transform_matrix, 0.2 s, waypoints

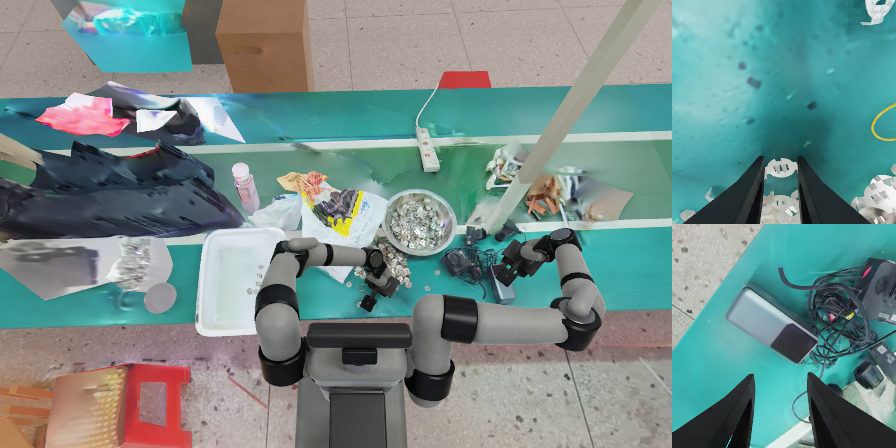R 304 -491 202, 0 0 -100, 72 70 -1, 33. L 311 -106 12, 8 -5 -100, 55 83 0, 20. Camera -159 29 1352, 48 2 -88, 0 -100 -2
right matrix: -0.698 0.716 -0.004 0.304 0.716 0.698 -0.004 -0.491 0.000 -0.006 -1.000 0.202; gripper: 0.033
left matrix: -0.828 0.555 0.076 0.311 0.553 0.832 -0.048 -0.106 -0.090 0.002 -0.996 0.012; gripper: 0.020

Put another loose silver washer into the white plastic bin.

right matrix: -0.698 0.716 -0.003 0.304 0.716 0.698 -0.003 -0.491 0.000 -0.004 -1.000 0.202; gripper: 0.034
left matrix: -0.828 0.555 0.076 0.307 0.553 0.832 -0.048 -0.104 -0.090 0.002 -0.996 0.032; gripper: 0.013
